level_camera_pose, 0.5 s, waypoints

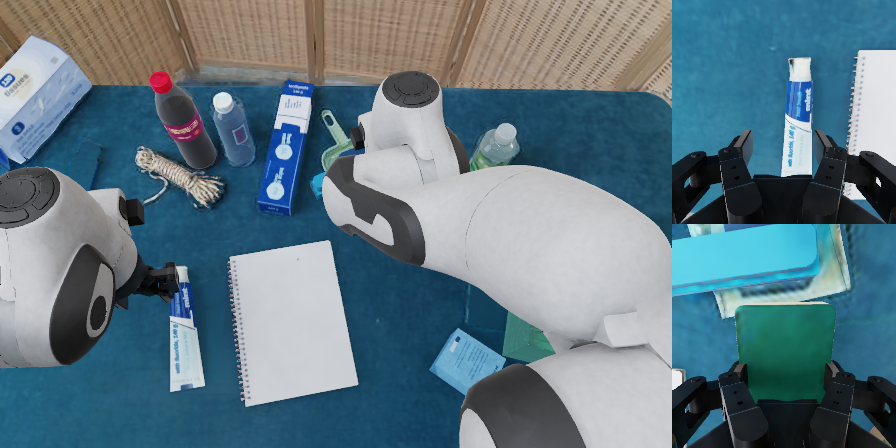R 98 813 402, 1 100 0, 95 -1 31, 58. L -275 723 208, 0 100 1, 98 0 18, 55. Camera 855, 1 91 41, 100 -1 0
R524703351501600500595499531058 L431681302500600501598500518055

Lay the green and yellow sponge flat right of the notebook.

R522705316500600501598500521018
